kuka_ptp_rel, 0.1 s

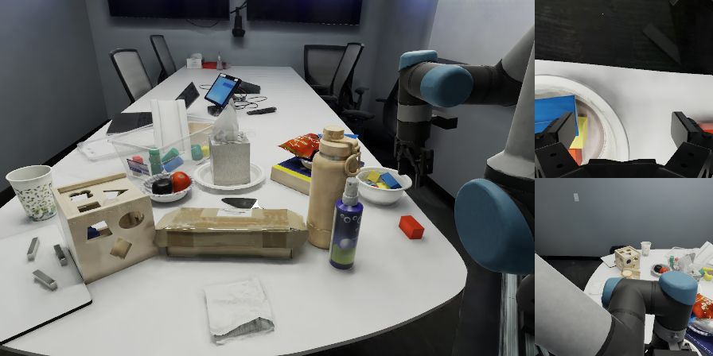R joints -235 -83 132 -137 -98 83, 309 -273 94, -14 -6 -99, -66 75 4, 76. Camera 192 551 437, 51 -75 -43, -82 -57 2

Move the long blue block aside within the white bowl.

PTP_REL {A1 1.67, A2 1.43, A3 -1.27, A4 -0.68, A5 -2.22, A6 1.69}
GRIP(76.5)
